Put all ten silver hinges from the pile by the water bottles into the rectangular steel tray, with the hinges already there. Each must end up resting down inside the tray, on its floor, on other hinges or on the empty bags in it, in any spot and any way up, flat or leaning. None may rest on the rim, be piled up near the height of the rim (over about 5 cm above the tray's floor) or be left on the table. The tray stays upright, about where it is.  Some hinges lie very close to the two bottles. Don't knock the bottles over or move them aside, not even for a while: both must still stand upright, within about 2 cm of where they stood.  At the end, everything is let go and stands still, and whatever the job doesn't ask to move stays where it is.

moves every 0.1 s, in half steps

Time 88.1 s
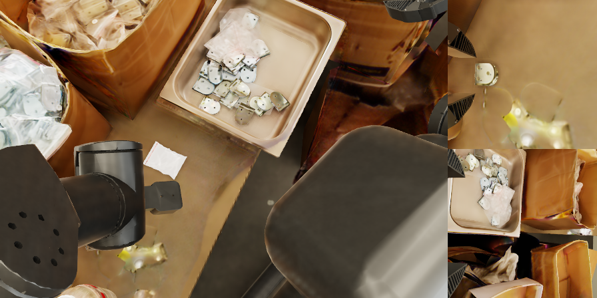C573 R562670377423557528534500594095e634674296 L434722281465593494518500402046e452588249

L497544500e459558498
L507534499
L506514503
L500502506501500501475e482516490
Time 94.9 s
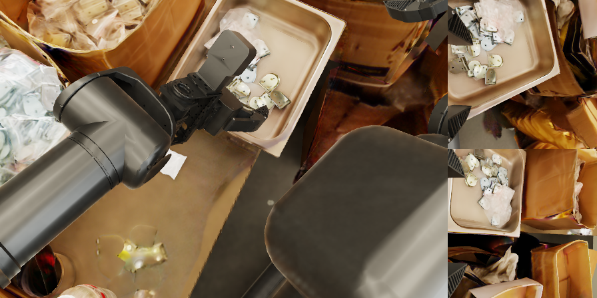C573 R562670377423557528534500594095e634674296 L508689335549575545567500426074e435612241

hold
hold
hold
hold
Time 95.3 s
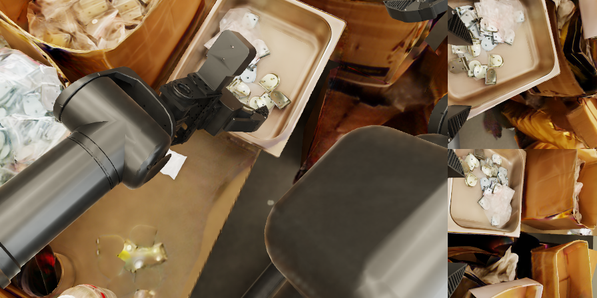C573 R562670377423557528534500594095e634674296 L508689335549575545567500426074e435612241

hold
hold
hold
hold
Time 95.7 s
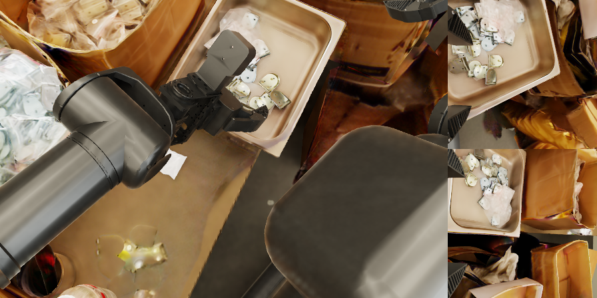C573 R562670377423557528534500594095e634674296 L508689335549575545567500426074e435612241

done
